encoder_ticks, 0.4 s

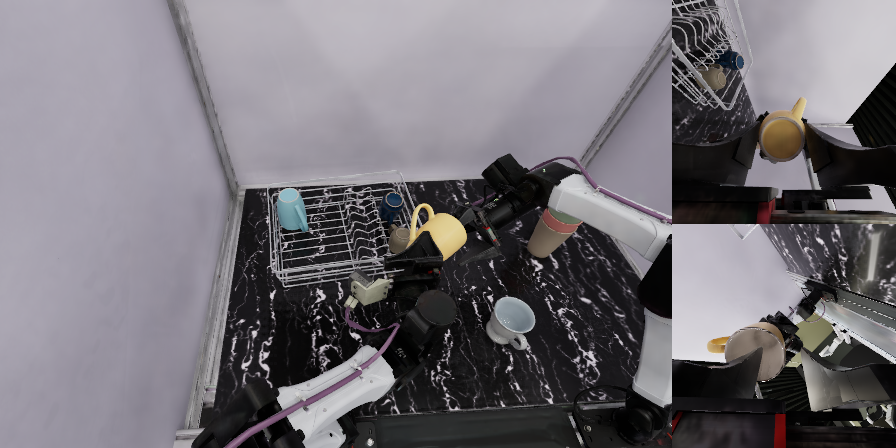R joints 26 119 106 -62 -64 64, 298 30 250, -29 86 -42, -59 -51 -63, 63. L joints -57 59 28 28 -59 -93, 280 109 273, 100 4 -3, 3 -1 100, 72. Camera -115 290 836, 64 -3 -77, -5 -100 0
2347,3399,3256,1341,1323,2777,63,1402,2724,2368,2364,1381,994,72

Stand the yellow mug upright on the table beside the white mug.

2348,3399,3256,1341,1323,2777,23,1402,2724,2368,2364,1381,994,31
